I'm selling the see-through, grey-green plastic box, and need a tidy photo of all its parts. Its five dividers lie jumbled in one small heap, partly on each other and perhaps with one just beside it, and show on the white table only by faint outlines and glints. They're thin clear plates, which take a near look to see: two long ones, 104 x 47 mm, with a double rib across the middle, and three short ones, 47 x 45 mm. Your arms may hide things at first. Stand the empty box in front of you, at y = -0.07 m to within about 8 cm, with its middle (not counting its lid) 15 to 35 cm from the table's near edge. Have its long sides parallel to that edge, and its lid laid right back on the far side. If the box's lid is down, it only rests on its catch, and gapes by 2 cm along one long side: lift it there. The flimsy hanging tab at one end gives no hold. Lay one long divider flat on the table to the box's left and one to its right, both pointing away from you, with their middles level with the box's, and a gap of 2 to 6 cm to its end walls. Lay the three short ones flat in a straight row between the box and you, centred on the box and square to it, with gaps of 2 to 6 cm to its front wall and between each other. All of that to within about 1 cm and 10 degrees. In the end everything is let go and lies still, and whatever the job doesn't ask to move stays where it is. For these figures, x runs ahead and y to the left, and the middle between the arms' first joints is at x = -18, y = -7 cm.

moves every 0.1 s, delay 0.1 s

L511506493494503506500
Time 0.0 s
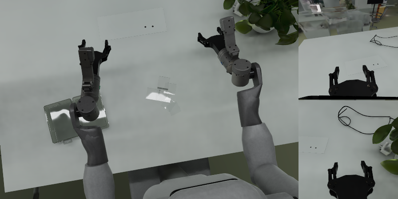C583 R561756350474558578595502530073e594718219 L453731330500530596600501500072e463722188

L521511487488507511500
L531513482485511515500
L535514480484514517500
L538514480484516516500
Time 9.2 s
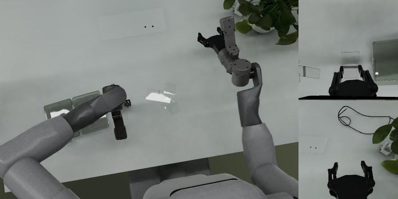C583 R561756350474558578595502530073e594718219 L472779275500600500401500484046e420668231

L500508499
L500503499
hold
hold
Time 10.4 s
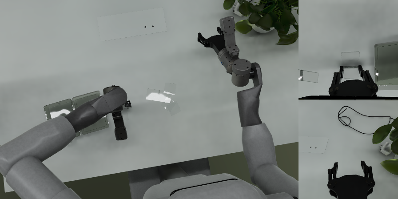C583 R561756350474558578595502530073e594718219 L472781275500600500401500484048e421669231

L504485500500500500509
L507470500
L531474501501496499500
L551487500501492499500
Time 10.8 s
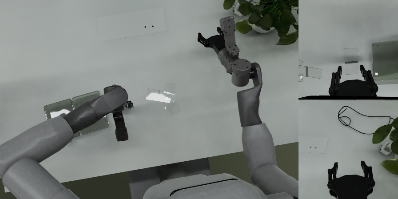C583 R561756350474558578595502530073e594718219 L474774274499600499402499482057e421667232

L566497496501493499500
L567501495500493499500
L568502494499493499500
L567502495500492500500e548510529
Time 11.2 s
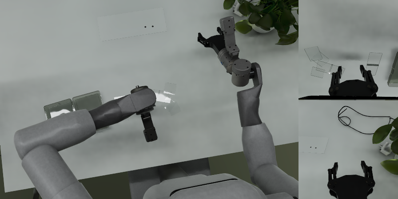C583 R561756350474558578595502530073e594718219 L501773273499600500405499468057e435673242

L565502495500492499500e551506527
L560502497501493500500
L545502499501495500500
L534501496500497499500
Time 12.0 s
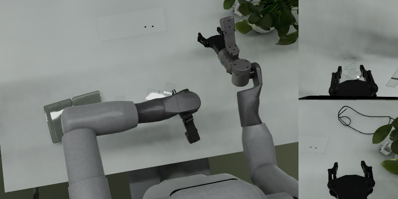C583 R561756350474558578595502530073e594718219 L528773271500600500410500457057e457676252

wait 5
L500509500
L500517499
L500521497
L501519497e510503501
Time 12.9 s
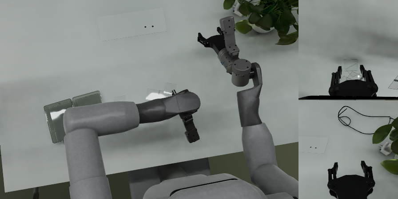C583 R561756350474558578595502530073e594718219 L529778272500600501410501457057e458677252

L500513498e508499502
L498506500
L499503501
L500503500
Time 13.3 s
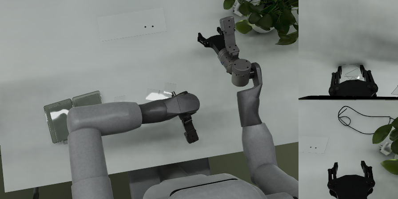C583 R561756350474558578595502530073e594718219 L529782271500600500410500457057e460677253

L500502499
hold
hold
hold
L501501499499500500480
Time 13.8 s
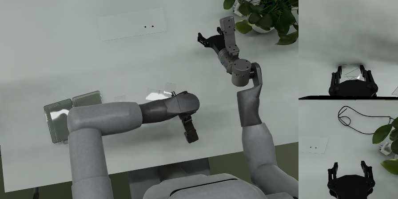C583 R561756350474558578595502530073e594718219 L529782271500600500410500457057e460678253

L501500499499500500480
L500500500500499501487
L500500500500499500494
L500500499500500500494
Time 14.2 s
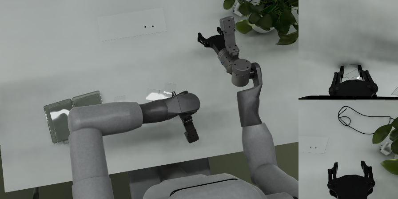C583 R561756350474558578595502530073e594718219 L529782271500600500410500456043e460677253

L500500500500500500494
L500488500500500500504
L500475500
L501470503
L500472503
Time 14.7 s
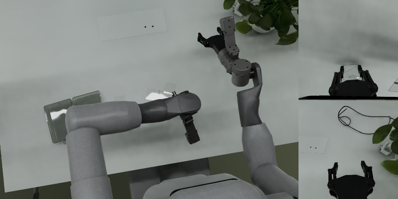C583 R561756350474558578595502530073e594718219 L529775270500600499410500457043e459674253

L500483503e498484505
L501493503e501489504
L499498503
hold
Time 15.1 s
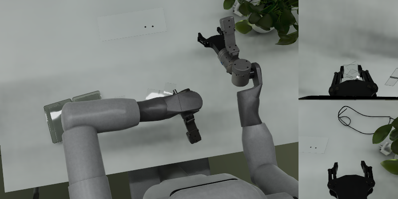C583 R561756350474558578595502530073e594718219 L529771271500600500410500457043e458670255

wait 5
L500500496500512500500
L501501492500525500500
L500501490500530500500
L500500490500530501500
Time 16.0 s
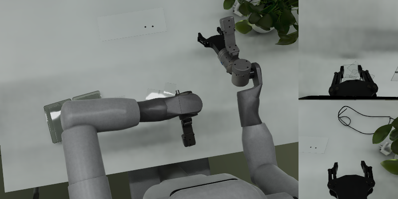C583 R561756350474558578595502530073e594718219 L529771269501600500401501484043e459668255

L500500490500529501500
L501500490500529500500
L500500490501530500500
L500500490501530500500
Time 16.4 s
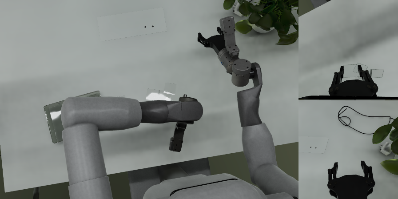C583 R561756350474558578595502530073e594718219 L530772265500600500404500527043e461663257

L500500490500530501500
L500501491500529501500
L500500490500529500500e498505499
L499500489500530500500e495509498
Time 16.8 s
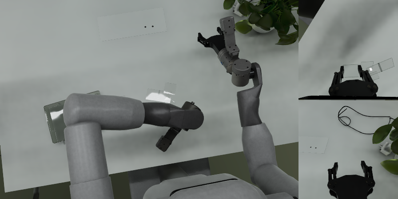C583 R561756350474558578595502530073e594718219 L529772261499600501425499566043e462661258

L502501487499529500500
L502501488499529500500
L501501489499529500500
L500501491500529500500e502501500
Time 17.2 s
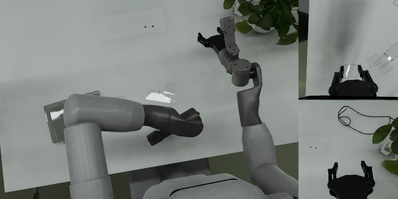C583 R561756350474558578595502530073e594718219 L530772257500600500459500591043e463662258

L500503491500525501500e505500501
L501506490499521500500
L500515494500512500500
L498523497500503501500
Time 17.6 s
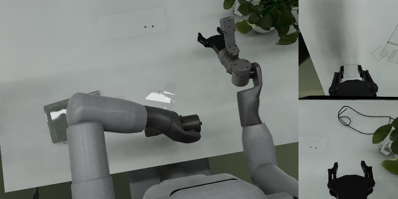C583 R561756350474558578595502530073e594718219 L530775254500600501487500599043e465662258

L500522497
L500517498
L501509500
L500503500
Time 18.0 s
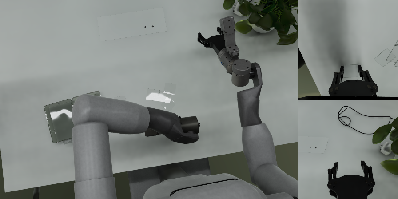C583 R561756350474558578595502530073e594718219 L530781253500600500487500599043e466665257

hold
hold
L500500500500500500515
L500500500500500500515
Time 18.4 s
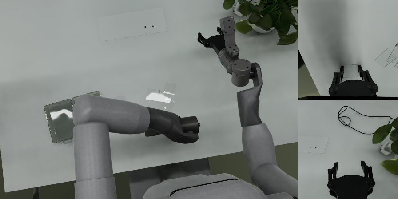C583 R561756350474558578595502530073e594718219 L530781253500600500487500599045e467665257

L500486501500500500511
L499472503
L491474522501505499500
L482483538501509499500
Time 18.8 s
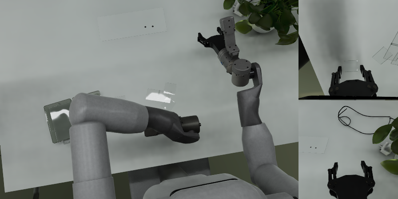C583 R561756350474558578595502530073e594718219 L529774255501600499491501600057e465660258

L472494551501510501500
L469499556502510501500
L468501555502510501500e495489499
L470501552501509501500e494498499
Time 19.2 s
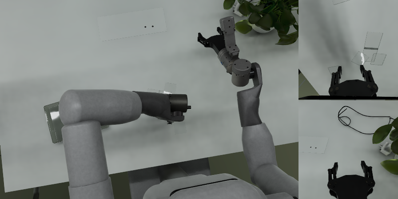C583 R561756350474558578595502530073e594718219 L519773275501600500508500600057e463651259

L478502539500506501500
L484502528501504501500
L493500515e496505499
L496499506e494506499
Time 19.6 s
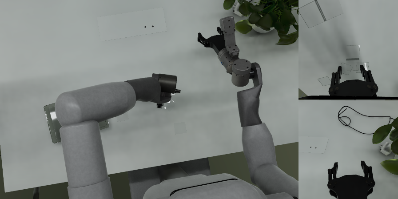C583 R561756350474558578595502530073e594718219 L511773287499600501515499599057e462650258

hold
hold
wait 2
L501501500500488500500
L500500500500476500500
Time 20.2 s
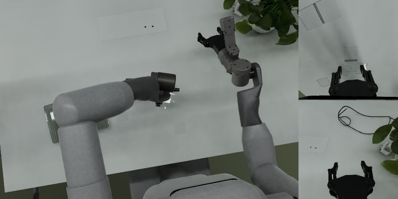C583 R561756350474558578595502530073e594718219 L512773287499600501508499600057e460653258

L501500500500472499500
L501500500500472499500e482526493
L502501499499472499500
L503501499499472499500
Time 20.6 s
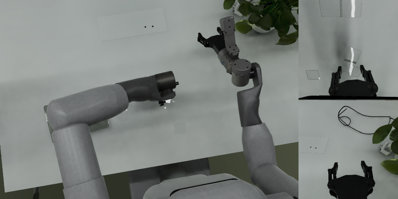C583 R561756350474558578595502530073e594718219 L511773287499600501472499596057e455660256

L502501500500472499500
L502501499500471499500e491519492
L502501499499471499500e496506497
L498500503501472500500
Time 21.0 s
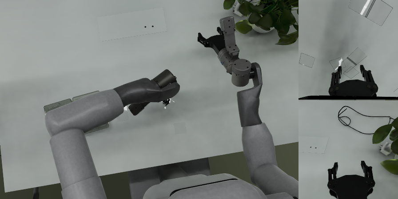C583 R561756350474558578595502530073e594718219 L512773287500600499431501572057e450671252

L498500503501472500500
L499500500500472500500
L500500501500472500500e499500500
L499500501500472500500e499501499
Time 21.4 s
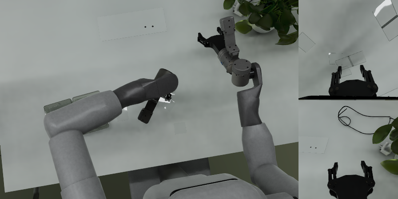C583 R561756350474558578595502530073e594718219 L512773287501600500410501543057e448672251

L497500502501473501500
L499500501500472501500
L500501499499472500500
L500500500500472500500
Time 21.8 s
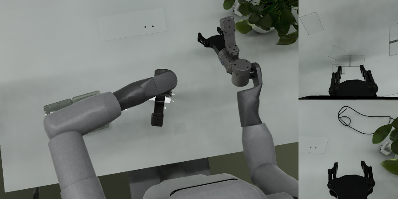C583 R561756350474558578595502530073e594718219 L511773288500600500400500503057e448673250

L499500500500472500500e500498501
L501500499500472500500e501496502
L498500502501473501500
L500500500500473500500
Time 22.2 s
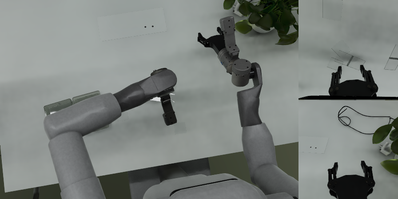C583 R561756350474558578595502530073e594718219 L511773288500600500408500462057e448674250

L501500499499472500500
L500500499500471500500e502498502
L500500500500471500500e503496503
L498499502500473501500
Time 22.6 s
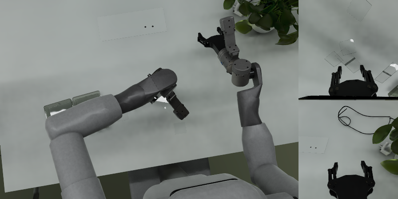C583 R561756350474558578595502530073e594718219 L511774287500600500432500427057e448676249

L500500501500473500500
L502500500500472500500
L501500500500472500500
L502500500500472499500e502506498
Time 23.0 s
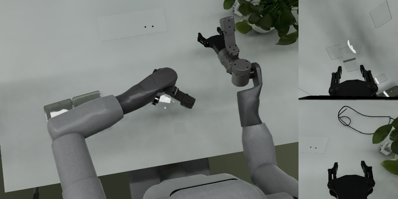C583 R561756350474558578595502530073e594718219 L511773288499600500471500404057e449678248

L502501499500484499500e502501500
L500500501501496501500
hold
hold
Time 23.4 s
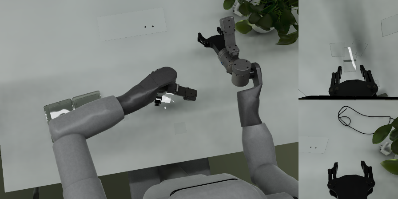C583 R561756350474558578595502530073e594718219 L511773288500600500485500401057e449679248

hold
hold
L502508500
L504517500
L503521498
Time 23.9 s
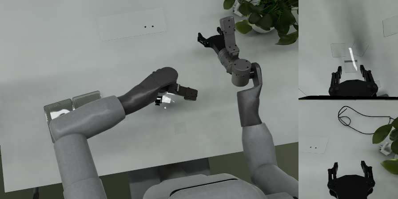C583 R561756350474558578595502530073e594718219 L512776288500600501485501401057e450681248

L501520498
L500514498
L500508498
L500504499
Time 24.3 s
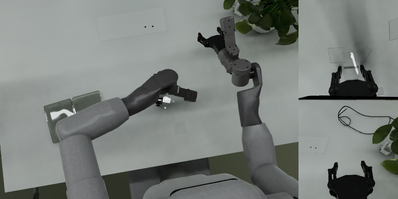C583 R561756350474558578595502530073e594718219 L512781288500600501485500401057e452683247

L499504499
L499503499
L500502499
hold
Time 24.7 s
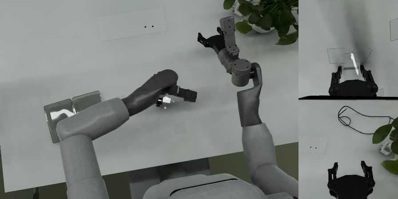C583 R561756350474558578595502530073e594718219 L512782288500600500485500401057e453684247

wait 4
L500500500499500499480
L500500500499500499480
L499500500500499500487
L499500500500500500492
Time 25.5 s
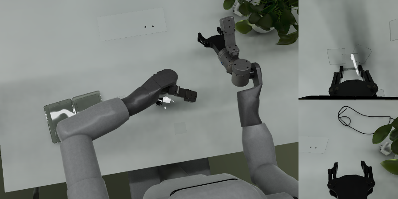C583 R561756350474558578595502530073e594718219 L512782288500600500485500401046e453684247

L500500500500500500492
L500500500500500500492
L500488500
L500475500
L500469503
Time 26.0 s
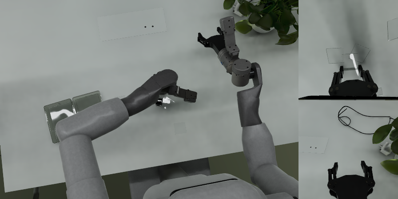C583 R561756350474558578595502530073e594718219 L512780287500600499485499401046e452683247

L501471503
L501483502
L501493503
hold
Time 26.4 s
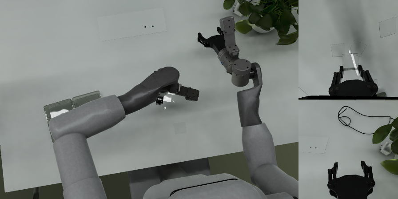C583 R561756350474558578595502530073e594718219 L512771287500600500485500401046e450678249

hold
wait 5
L511500499500512500490
L521501498500524500490
L526501497500529500490
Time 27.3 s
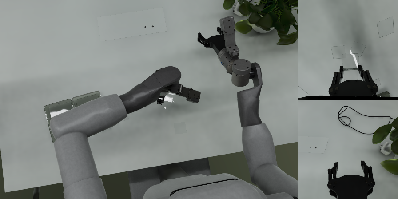C583 R561756350474558578595502530073e594718219 L515771288501600500474500403046e451677250

L524501498500530501490
L524501498501530501490e524485512
L525501498501529501490e525485511
L524501499501529501490
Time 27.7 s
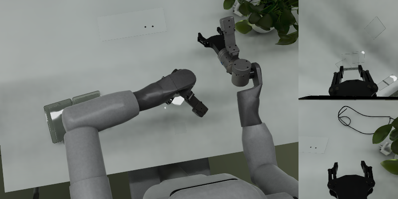C583 R561756350474558578595502530073e594718219 L528771286501600500432500427046e461672255

L525502499501529501490
L525502498500529501490
L525501498500529501490
L522504499501528501490
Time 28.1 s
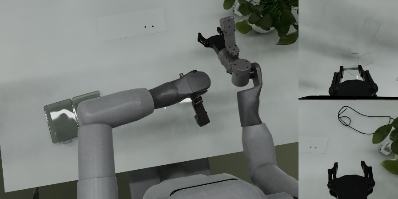C583 R561756350474558578595502530073e594718219 L538772285500600499408500462046e471670257

L520507499501526500490
L512517499500514500490
L504525500500503500490
L500524498
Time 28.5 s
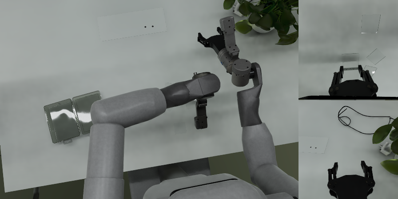C583 R561756350474558578595502530073e594718219 L544777286501600500401501483046e478671256

L500518497e503518494
L500509498e501513495
L501504496
hold
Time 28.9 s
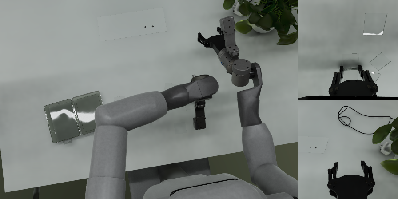C583 R561756350474558578595502530073e594718219 L544781285500600500401500483046e479676255

hold
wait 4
L500500500500500500514
L500500500500500500514
L499488500500500500511
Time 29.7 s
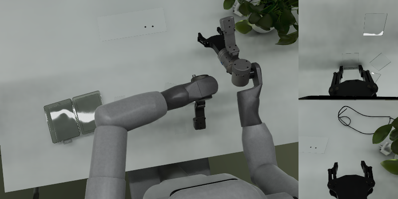C583 R561756350474558578595502530073e594718219 L544781285500600500401500483053e479675255

L498475501
L487474511501507500500
L474481518501514500500
L462493523501517500500e474490502
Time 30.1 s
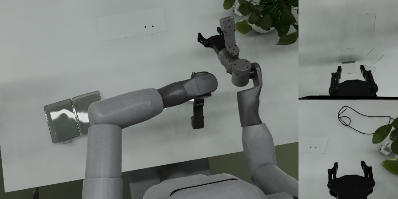C583 R561756350474558578595502530073e594718219 L539773288500600500400500493059e473671256

L459500524500518500500e475496499
L467502518499513500500
L476501515500509500500
L488500507501505500500
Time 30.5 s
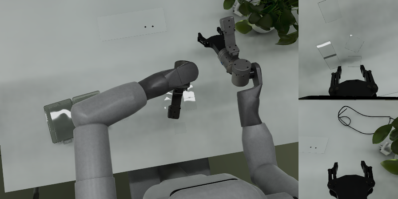C583 R561756350474558578595502530073e594718219 L526774294500600499401500513059e466669257

L495500503
hold
hold
hold
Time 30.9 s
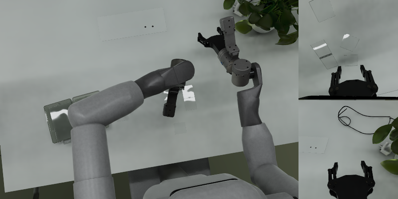C583 R561756350474558578595502530073e594718219 L524774296500600500401500515059e465669256

L500508500
L499516499
L498520496
L498520496
L499513498e502515495
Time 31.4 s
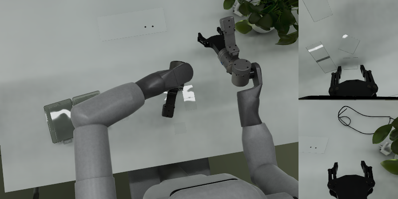C583 R561756350474558578595502530073e594718219 L524780296500600501401500516059e466672256

L500508498e500513495
L502504498
L500503499
hold
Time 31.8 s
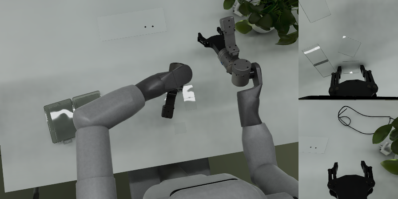C583 R561756350474558578595502530073e594718219 L523782295500600500401500516059e466675255

hold
hold
hold
L501501499500501500480
L501501499500501500480
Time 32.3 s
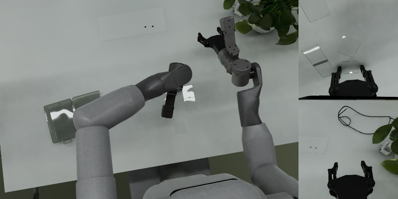C583 R561756350474558578595502530073e594718219 L524782295500600500401500516053e466675255

L500501499499500500486
L499501499499500501494
L499501499500500501494
L499501499500500500494
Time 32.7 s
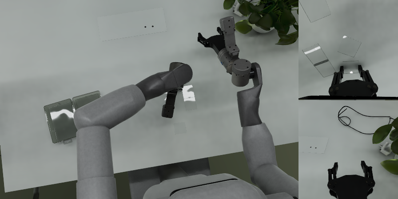C583 R561756350474558578595502530073e594718219 L524782295500600500401500516045e466675255

L499488499500500500504
L499476499
L502469504
L502470505
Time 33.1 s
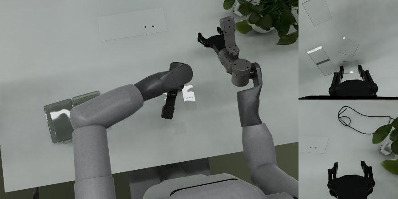C583 R561756350474558578595502530073e594718219 L523776294499600499401500516045e464672255

L502481504
L501491504
L501496502e498503499
L501497502e498503499
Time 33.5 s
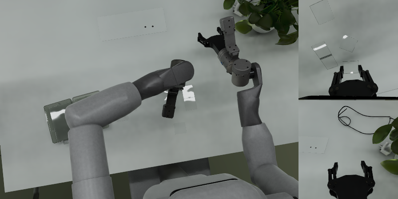C583 R561756350474558578595502530073e594718219 L523772295499600500401499516045e462670256

L502498501
L501498501
L501498502
hold
